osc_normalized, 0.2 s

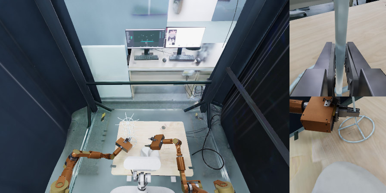R 501 -25 207, 18 84 -51, 88 -37 -31, 84. L 603 168 75, 81 -50 -31, -53 -85 -1, 6. Camera -45 -28 1450, 68 3 -73, 2 -100 -2

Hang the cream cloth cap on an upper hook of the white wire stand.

[-0.167, 0.101, -0.130, -0.239, 0.179, -0.049, -1.00, 0.000, 0.000, 0.000, 0.000, 0.000, 0.000, 1.00]
